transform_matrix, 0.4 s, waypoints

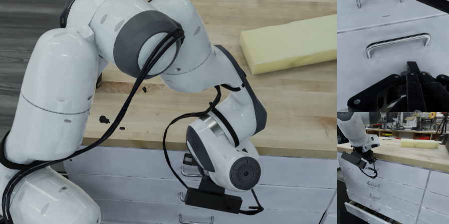R 446 -44 107, 34 51 -79, -55 79 27, 1. Camera -206 -460 1298, 48 39 -79, 63 -78 0
matrix: -0.763 -0.550 0.338 0.446 -0.342 0.788 0.512 -0.044 -0.548 0.275 -0.790 0.107; gripper: 0.001

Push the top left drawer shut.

matrix: -0.765 -0.549 0.338 0.442 -0.340 0.789 0.512 -0.047 -0.547 0.276 -0.790 0.117; gripper: 0.000
